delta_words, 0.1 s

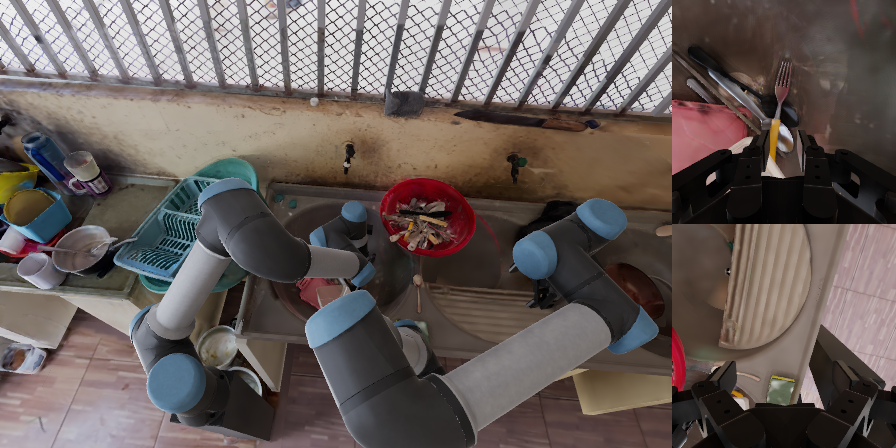R 474 779 348, -3 100 -2, 15 -2 -99, 85. L 108 1148 583, 11 98 -19, 97 -15 -21, 26. Camera 1072, 2 83 56, 100 -2 0

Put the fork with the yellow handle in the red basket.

R right 0 L right 2 down 83 near 15 tipnear 2 cw 8 tipleft 7
